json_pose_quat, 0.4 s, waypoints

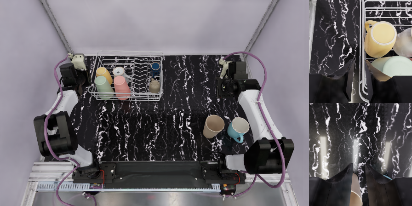R 323 -291 187, 59 5 -81, 9 -100 1, 23. L 446 372 161, 88 -1 -47, -1 -100 0, 21. Camera -174 12 952, 50 1 -86, 0 -100 -1
{"right": {"position": [0.323, -0.291, 0.187], "rotation": [0.011, -0.949, -0.045, -0.311], "gripper": 0.023}, "left": {"position": [0.446, 0.372, 0.161], "rotation": [0.003, 0.857, -0.004, 0.516], "gripper": 0.021}}

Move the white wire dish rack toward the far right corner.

{"right": {"position": [0.455, -0.176, 0.196], "rotation": [-0.007, -0.905, 0.000, -0.426], "gripper": 0.024}}
